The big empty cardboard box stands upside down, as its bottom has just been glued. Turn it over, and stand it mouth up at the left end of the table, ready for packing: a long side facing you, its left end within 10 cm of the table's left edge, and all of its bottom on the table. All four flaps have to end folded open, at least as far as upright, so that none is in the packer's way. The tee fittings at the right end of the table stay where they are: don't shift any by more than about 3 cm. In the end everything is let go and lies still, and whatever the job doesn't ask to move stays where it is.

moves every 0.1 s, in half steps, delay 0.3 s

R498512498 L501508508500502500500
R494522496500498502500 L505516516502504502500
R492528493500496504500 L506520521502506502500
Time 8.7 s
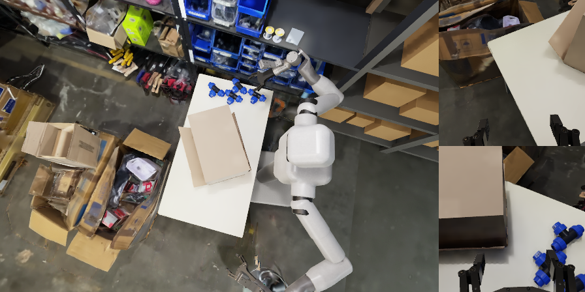C576 R548788414423560478473500596072e661779388 L517790176435559548560500580073e630757182

R494528494e518476495 L506520521502506500500
R494528494498498504500e522470498 L504520522502506500500
R498536494 L506520521502506502500e504516506
R496534494498498502500 L506520521502506502500e504516506
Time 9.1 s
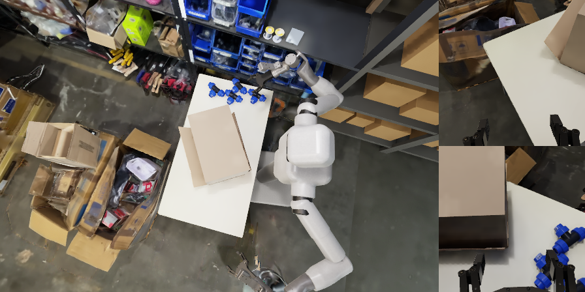C576 R547792413422558477471499596072e662780387 L517793179436558550562500578073e631758182

R496526496 L505516518
R496522496500498502493e506488502 L505516518502504502492
R494524496500496502493e506486504 L506518521502506502492
R496530494500494500495 L506520523502506502494
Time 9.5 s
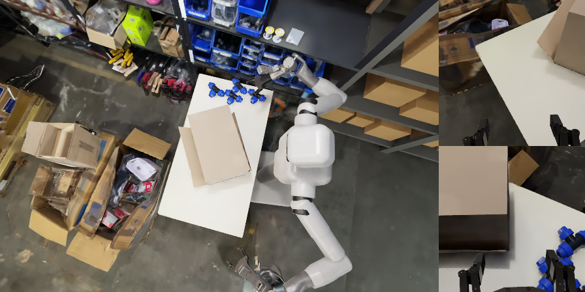C576 R546798411421557475470499595072e664777386 L519797183438557554565500576073e632760183

R494528496500494502500 L506520523502506502500
R494528496 L506520523
R492528495500496502500 L506520521502504500500
R492526493500494504500 L506520523502506502500
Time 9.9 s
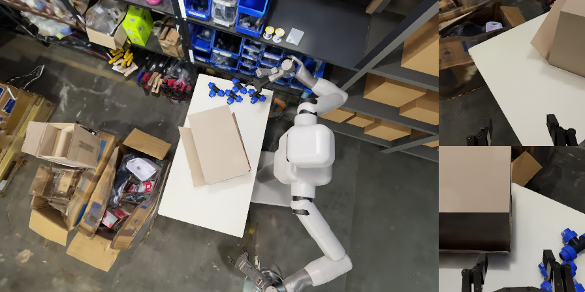C576 R545802410421555474467498594066e665776386 L520800187439556556568500573065e633761184

R494520496 L505516518500506502500
R494520498502496502500e500494506 L507516519500504500500
R494522498502494504500e499494508 L506516521502504502500
R496526494500494502500 L508518523502506502500
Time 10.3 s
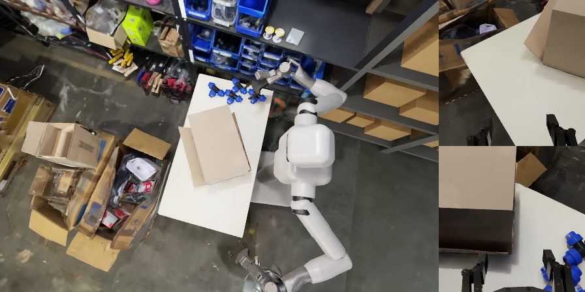C576 R544808409421554470464498593066e664777386 L521804192441555559571500570065e634762185

R496526496500496502500 L506520523
R492524495502494502500 L506518525500504502500
R492524495502494502500 L508518525502506502500
R492522495502494502500 L508518523502506502500
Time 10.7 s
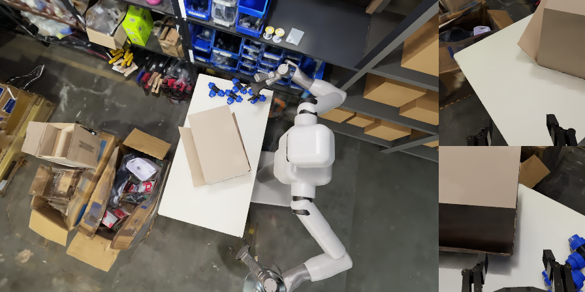C576 R543812408421552468461496592066e664777387 L522807195442554561573501568065e634763186

R494518498 L507516519
R494518498502494502492 L504514520500504500492e502494500
R494520496502492504492 L506516523500506502492e502494500
R494522496502494502495 L508518525500506502494
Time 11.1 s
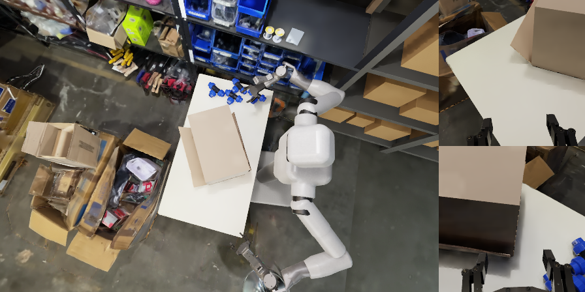C576 R542817407421551465457494590066e662778388 L524811200444553564576502565065e635764187

R494520496502494502500 L510520525
R492520497502492502500 L510518525502504500500
R494522498502492502500 L510518525502506500500
R494520496504492502500 L508518523
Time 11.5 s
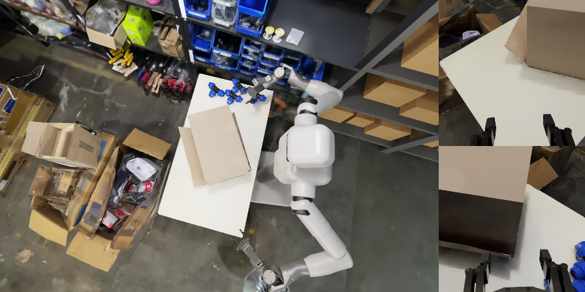C576 R541821406422550463453492588058e660779390 L525814205445552565578503563057e636763187

R494516496502494502500 L506514521500504502500
R494514496502494502500 L506514521
R494518498502494502500 L506514523500504502500
R494518498502492502500 L508514525
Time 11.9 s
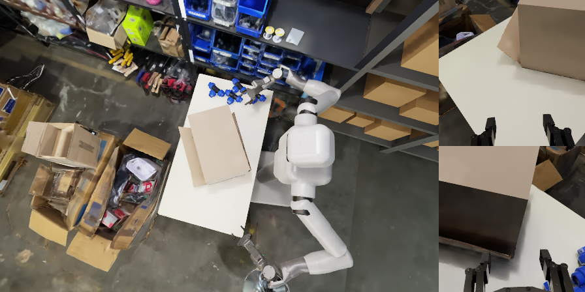C576 R540825406423550460449490585058e659780392 L526817209447552567579503561057e637764187

R494518496504492502500e489496517 L508516525500504502500
R494518496504492502500e491494517 L508516525500506502500
R496520496502492502500 L508516525
R496520498502492502500 L508514525500504502500
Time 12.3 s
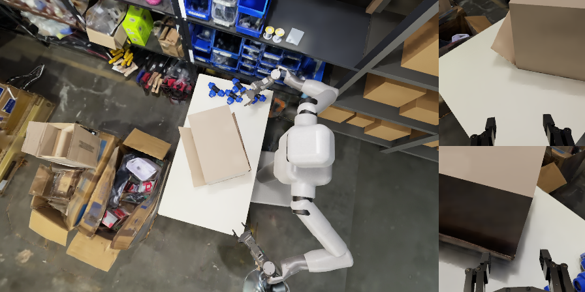C576 R538828405424549457445487582058e656781394 L528821213448551568581504558057e638764188

R496514498504494500500 L508512523
R494512498504494500492 L506512523500504502492
R494514498504492502492 L508514525500504502492
R494516498504490502495 L508514525500504502494
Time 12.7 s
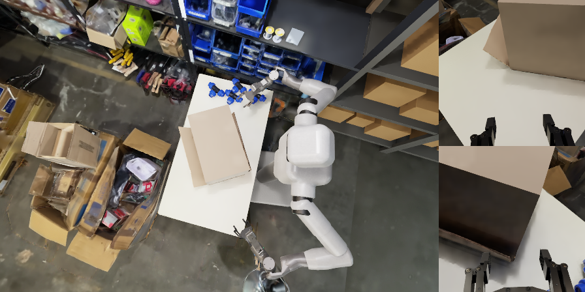C576 R538832404426548453441485579058e654781396 L530824218450551570583505556057e638765189

R494516498504492502500 L508514525
R494514498504492502500 L508512527500504502500
R496514498502492502500e484494521 L510512527
R494514500504490502500e484492521 L508514527500504502500e507516513
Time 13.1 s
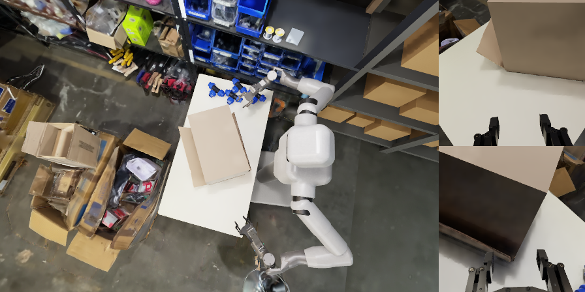C576 R537835403428549451437482576051e652781398 L531826222451551571584506554049e639765190

R496514500504492500500 L506512521e505516512
R496512498504494500500 L506508523500502502500
R496512498504492500500 L508512525498504502500
R496512500504490502500 L510512527
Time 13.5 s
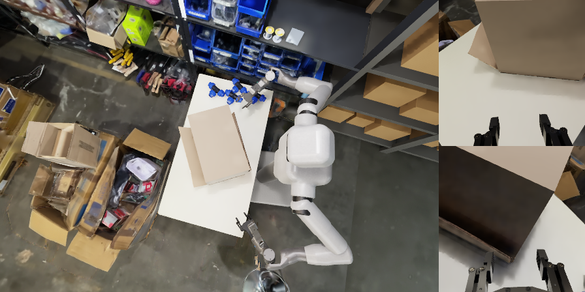C576 R536838403430549448432479571051e649781401 L533830227452551572585508551048e640767191

R494512500504490502500 L510512527500504502500
R494512498504492500500e483492519 L510512527
R494512498504490500500e482490521 L508512527500504502500e507514513
R496512500504490502500 L508512527e507516513
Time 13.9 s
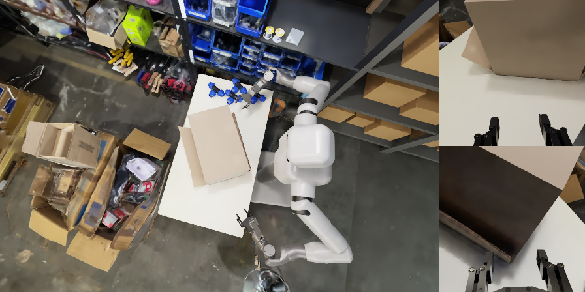C576 R535840402433549445429477567051e646781403 L534832231453551572586509550048e640768192

R498508500502494502500 L505506518
R498508500504494500493 L507506519500502502492
R496510500506492500493 L508510523498504502492
R494508500504490500495 L510512529498504502495
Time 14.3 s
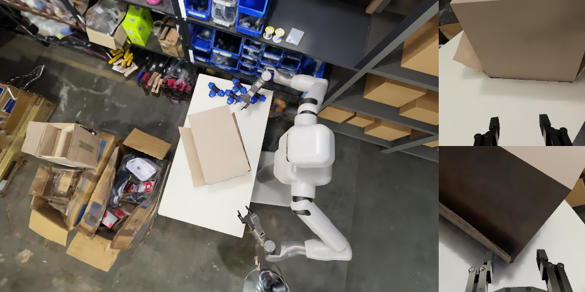C576 R534843402436550442425474561051e642781406 L536835236454551573587510547048e641770194

R496508500504490500500e480488521 L510510529
R494508500506490502500e480486521 L510510529500502500500
R496510500504490500500 L510510527498504500500
R496510500504492500500 L508510525
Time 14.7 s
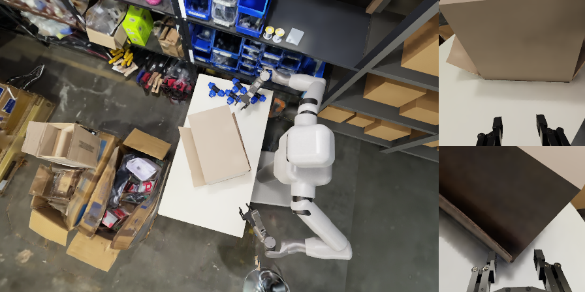C576 R534844402439552440422472555045e640781408 L538837241455552573588512545041e642770195

R496508502506492502500 L508510525500502502500
R496506500506490502500 L510510527500502502500
R496506500504490500500 L510508529498502502500
R496506502504490500500e477488518 L510508529
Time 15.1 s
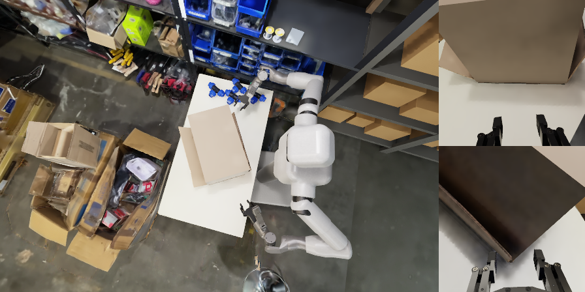C576 R533846401442553438419470550044e637780410 L540839245457553573589513544041e643770196

R496508502506490500500e477486518 L510510527500504502500
R496508502506488500500 L512512527498504502500
R496506500504492500500 L506508521
R496504502504492500494 L508506523500502500493
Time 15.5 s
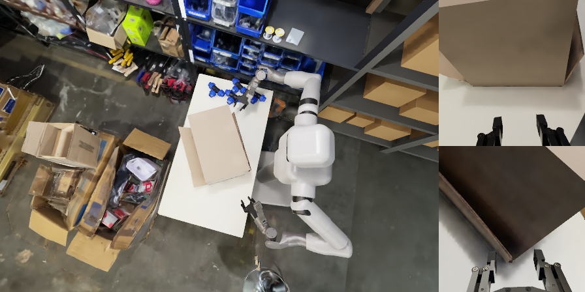C576 R533848401447555435415468542044e633779412 L542841251457553573590515542041e644771197

R498504502504490500494 L510508525498502500493
R494504504506490500500e479486514 L510508529498502500495e507508513
R494504502506490500500e479484516 L510508529498502502500
R496504502506488500500 L510508529
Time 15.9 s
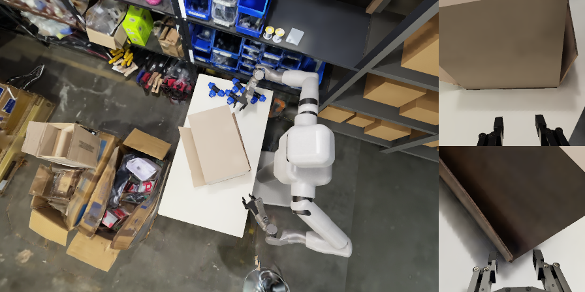C576 R532849401451556433413467535041e629779414 L544844255458554573590516540037e644772198

R496504502504490500500 L510508529498502502500
R496500504504494502500 L506504521
R498500502504492502500e485486511 L506502521
R498502502504490500500e479484512 L508506523498502500500
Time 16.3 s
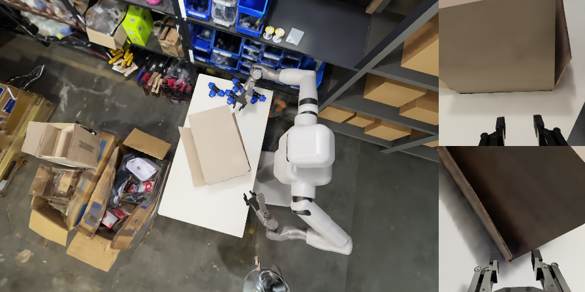C576 R532850401456559432410465527039e625777416 L546846260459556572591518538034e645773200

R496502504506490498500 L510508527
R496502502506490500500 L510506529498502502500
R496502502506488500500 L510508529
R496502502506488500500 L510506529498502500500
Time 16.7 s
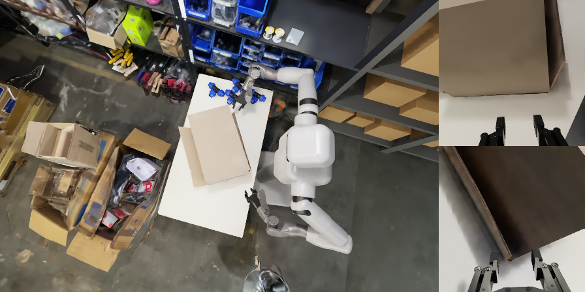C576 R531851401460560431409464521039e622776418 L548847265460557572591519537034e646773201

R494500502502494502500e485486511 L505504518
R496500502502494500500e483482511 L505502518
R502502504506490498500 L508506523498502502500
R498500502506488500500 L512506529496502502500
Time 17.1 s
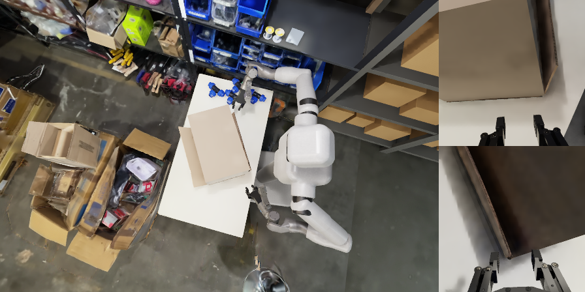C576 R531851401465563430408463512039e619776418 L550849269460558571592520535034e646774202

R496500504506490500500 L510504529
R494500502504490500500 L510504529498502500500
R496500500504490500500e477486508 L510506527
R496500502504490500500e477482510 L508504529498502502500
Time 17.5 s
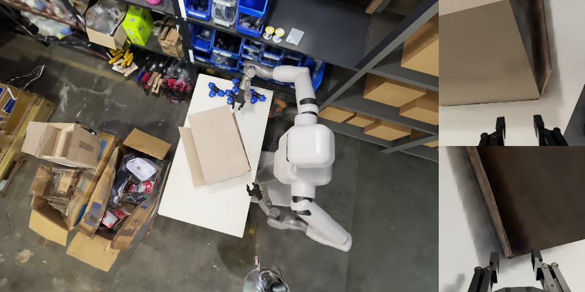C576 R531852401470565430407463506039e616775419 L552851273461560570592522533034e647775203

R500498506506488498500 L510506529
R496496504506488500500 L510504529498500500500
R494496502504490500500 L510504525498500500500
R496500500504492500500 L508502525498502502500
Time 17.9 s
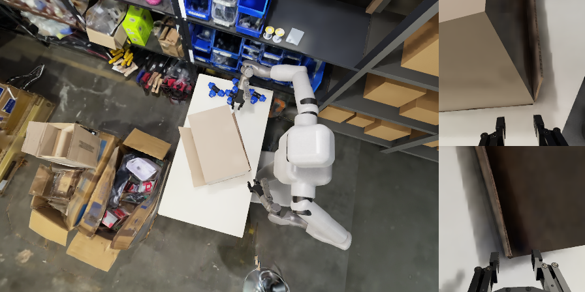C576 R531852402476568430407464497039e612773420 L554853279461561569592523531034e647776205

R496500500504492500500e481484507 L506504523
R498498500502492500500e481480509 L504502520
R498496506504492500500 L505502516498500500500
R498498504504494500500 L507504515
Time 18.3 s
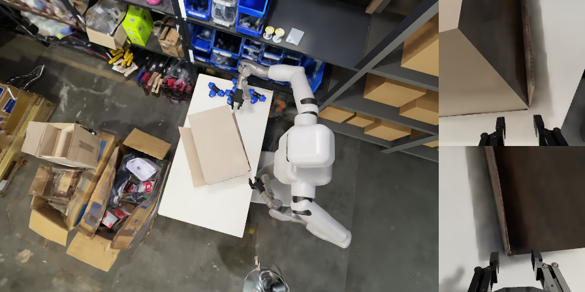C576 R530852402481570431407464489039e609774420 L556854283462563568592524530034e647777206

R498498504502494500500 L505500516
R500500502502494500500 L503500512498500500500
R496498500e487482507 L503502510
R498498500502496500500e487478509 L503498512
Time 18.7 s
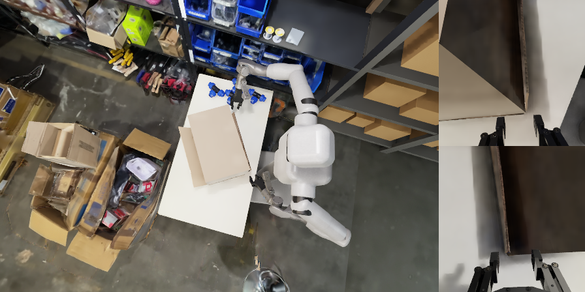C576 R530851402485571432408464483039e606771421 L557855287462564567592524529034e648778207

R502498504504494498500 L503500510
R498496502 L501500510498500502500
R494496502500498500500 L501502508
R498498502502496500500 L501500510
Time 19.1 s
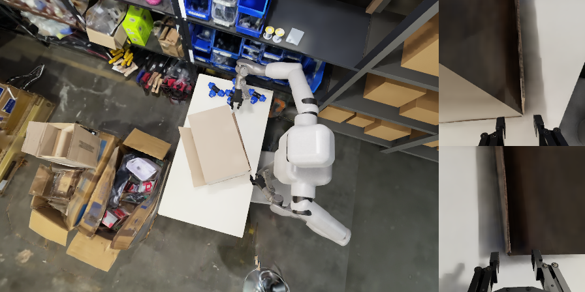C576 R530851402487572432409465480039e604770422 L558855288462565566593524529034e648779208

Re490482505 L501500508
Re488482505 L502500506
R502498504502496498500 L502502506
R500498502502496500500 L502502506498502500500
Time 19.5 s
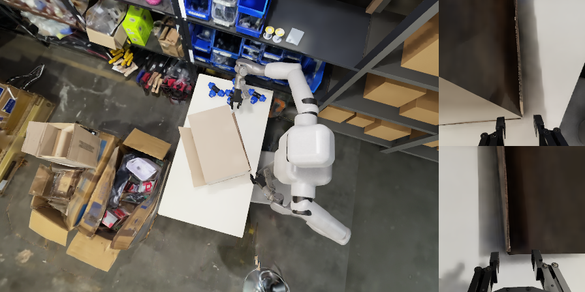C576 R530851402488573432409465478039e603770422 L559855290462565566592525529034e648779209

R496498500502496500500 L504502506
L502500506e505502510
L502500506e507502513
R502502500500496500500e488484503 L502500506
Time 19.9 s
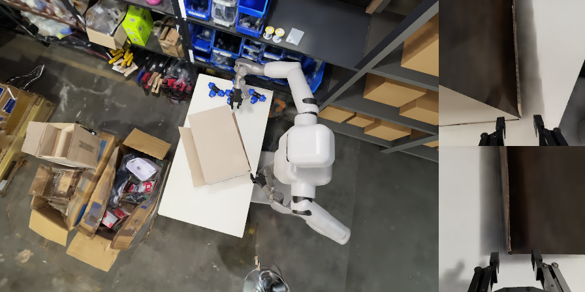C576 R530851403490573433409466476039e602768422 L559856291462566565593525528034e648780210

Re486484505 L504502506
R502500506504498498500 L504502506
hold
hold
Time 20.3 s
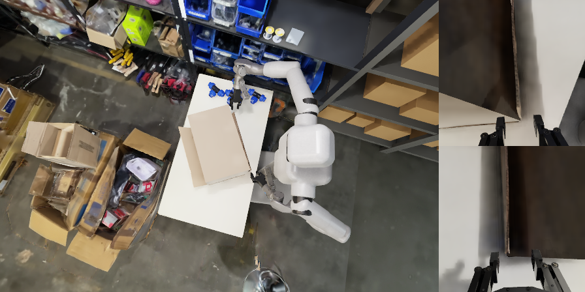C576 R530851402491573433410465474039e601767422 L559856292462565566593526528034e649780211

hold
hold
hold
hold
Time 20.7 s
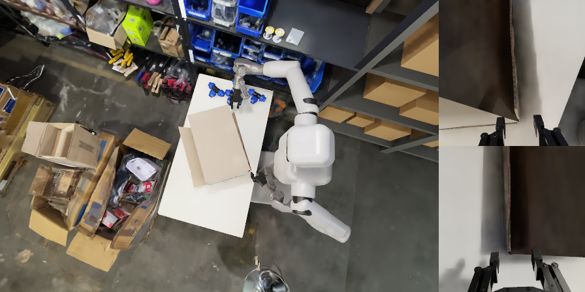C576 R530851402492574434410466473039e600766423 L560856293463565566593525528034e649780211

hold
R500510494 L495504510498500502500
R499520490 L491510519
R501528484 L490508527500500504500
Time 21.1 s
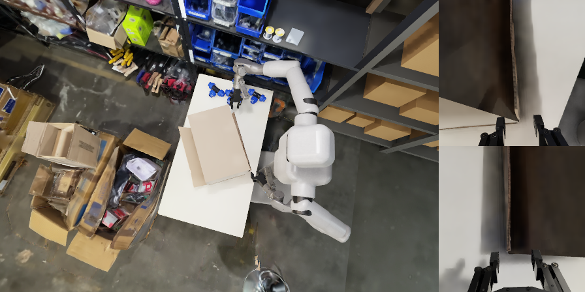C576 R530851403492574434410466473039e600766423 L560856293462565566593525528034e649780211

R503530482 L490510525500502506500
R503530482 L490510525
R503530484 L488510525500500504500
R501530484 L490508527500500506500
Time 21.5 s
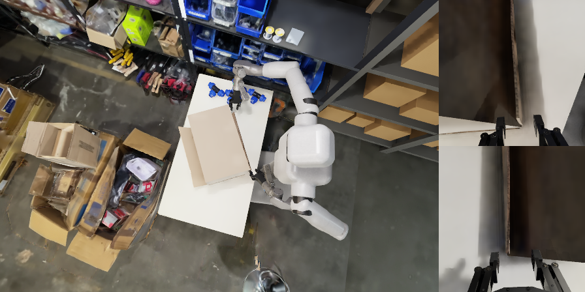C576 R529854401491574434410466473039e599767422 L558858296461566565592528527034e648784214

R503522488 L495506518
R503522492 L495512512
R502528494 L497522510498500502500
R503532492 L497526512
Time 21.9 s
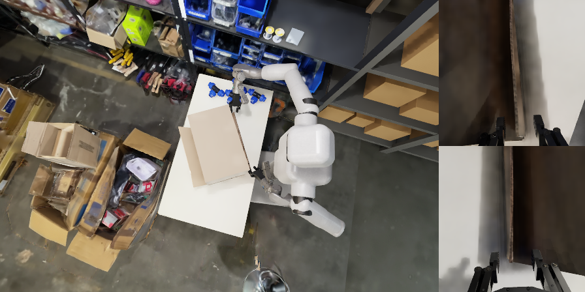C576 R529859398491574434410466473039e598770421 L556860301459565564591531527034e646788217

R505532492 L499526512
R503532492 L497526510500500502500
R503530492 L497526510
R503524492 L499522510500500502500
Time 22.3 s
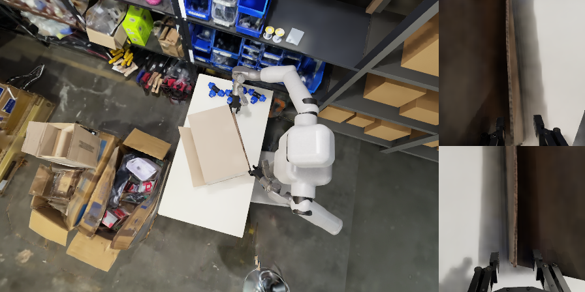C576 R528864397491574434410466473039e597773419 L555864303458565564591532526034e645790219

R504514494498500498461 L500510506500500502466
R504508496498500500461 L502502502500502500466
R502504498500500500475 L500500500500502500479
R502504498500500498495
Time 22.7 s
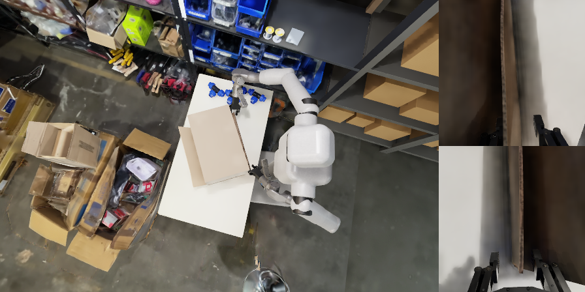C576 R528868396491574434410466473039e595776418 L555869305457565563590534527034e644793220

R502504498
hold
hold
R498494494500502502498 L492492495
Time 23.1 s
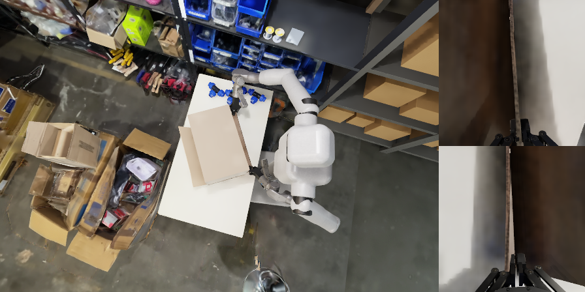C576 R529869396491574433410466474003e595776417 L555869305458565564590534526003e644793220

R495486492 L485484491500502502498
R493480489500502502498 L479478488500504504498
R491478489500504504498 L477476488500504504498
R493478489498504504498 L477476488500504504498
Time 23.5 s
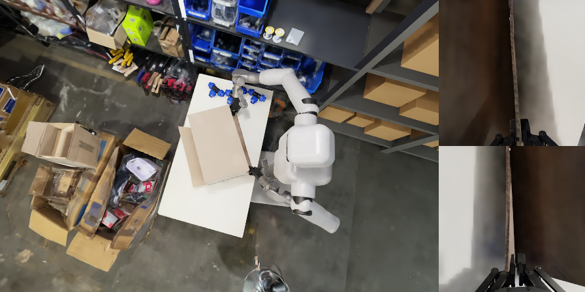C576 R529869396491574433410466474003e595776418 L555869305458565564591534525003e644793220

R493478489498504504498 L479478488502502504498
R491478489 L477478488502502504498
R493482491498502504498 L479480490500502504498
R494488496 L486486495
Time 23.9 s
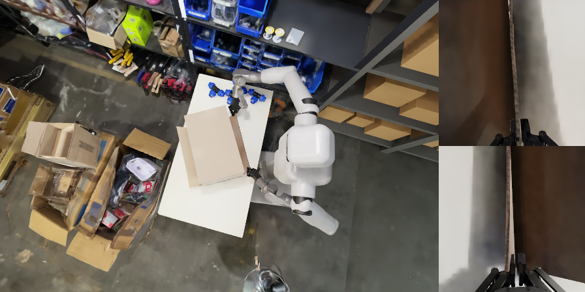C576 R527865393488574434410464477003e598773420 L551865302459564565591536523003e642794218

R498494498 L494492500
L496496500
L496496500
L496496500
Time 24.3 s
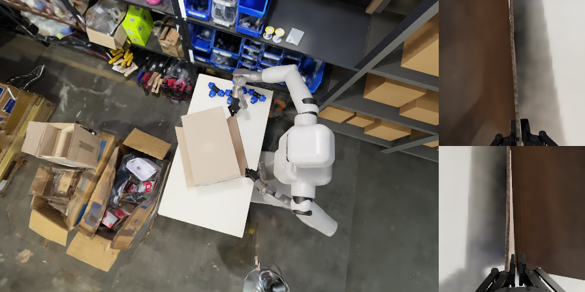C576 R526862392486573433410462478003e600772420 L548862300459564565590537521003e641794216

L496496500
L498496500
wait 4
R498494496500502500498 L492492495500502502498
R495486492500504502498 L485484491
R493482489 L479480488500504504498
R493480489500504502498 L479480488
R493482489 L479480488500504504498
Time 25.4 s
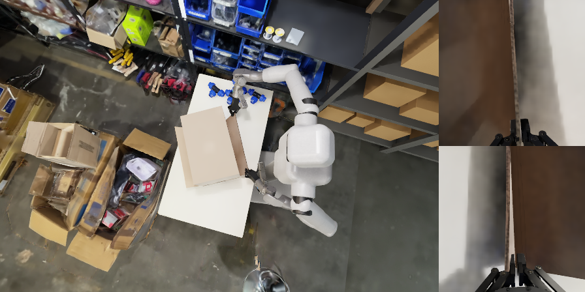C576 R526861392485573433410462479003e600771421 L547861299458563565590538521003e640794215

R493482489500502504498 L479480488
R493482489500504504498 L477480486500504504498
R495484492 L481482489
R495484492 L483482491500504502498
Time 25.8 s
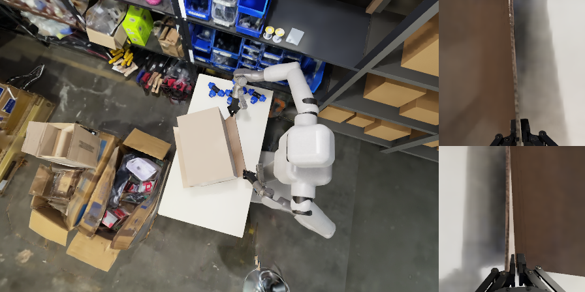C576 R524858390482573433410461481003e602769422 L544858297459563566590539519003e639794214

R493484489500502502498 L481482489500504502498
R491482489500504504498 L479480488500504504498
R493480489 L479480488
R493480489500502502498 L481480489500504504498
